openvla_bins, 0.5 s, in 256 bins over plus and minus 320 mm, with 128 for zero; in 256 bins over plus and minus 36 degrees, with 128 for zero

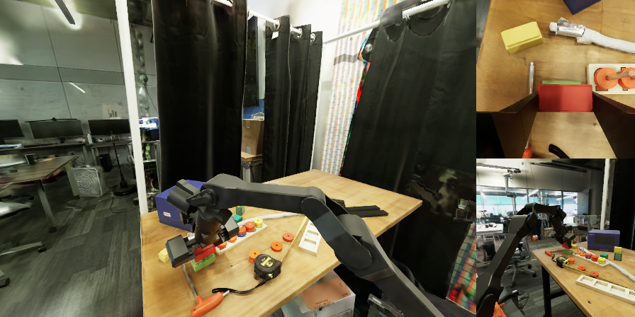R -101 264 493, -21 79 58, 81 -19 55, 59. Camera 429, -3 -97 -25

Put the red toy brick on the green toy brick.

127 131 131 128 128 128 54
